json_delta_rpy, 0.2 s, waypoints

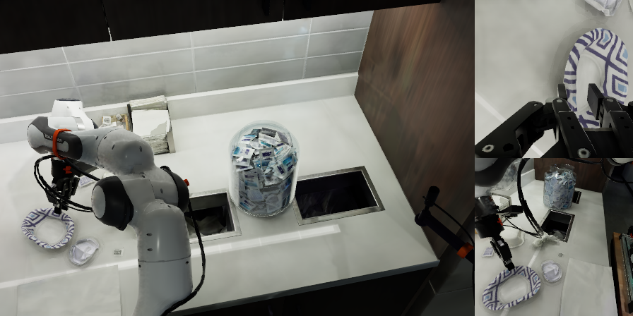R 555 333 61, -50 23 -84, -73 41 55, 29. Camera -359 -95 1322, 63 -8 -77, -13 -99 0

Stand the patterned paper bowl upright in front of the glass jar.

{"arm": {"position": {"x": -6.3, "y": 10.1, "z": -28.3}, "rotation": {"roll": 1.8, "pitch": -1.0, "yaw": 0.5}, "grip": 0.25}}
